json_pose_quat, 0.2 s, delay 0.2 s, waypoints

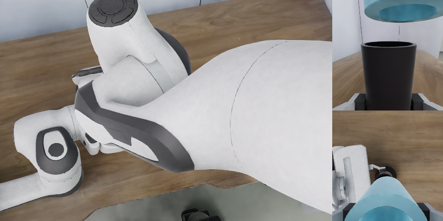R 442 -17 211, 0 1 -100, 1 -100 -1, 63. L 453 -2 73, 14 -95 -27, -99 -14 0, 43. Camera 165 -31 835, 33 -7 -94, -22 -98 0
{"right": {"position": [0.442, -0.017, 0.211], "rotation": [0.006, -1.000, -0.004, 0.001], "gripper": 0.063}, "left": {"position": [0.453, -0.002, 0.073], "rotation": [0.394, 0.602, -0.523, 0.457], "gripper": 0.043}}

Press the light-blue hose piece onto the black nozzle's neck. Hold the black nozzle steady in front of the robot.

{"right": {"position": [0.452, -0.013, 0.203], "rotation": [0.001, -1.000, 0.004, 0.002], "gripper": 0.021}, "left": {"position": [0.452, -0.003, 0.073], "rotation": [0.394, 0.603, -0.524, 0.455], "gripper": 0.000}}
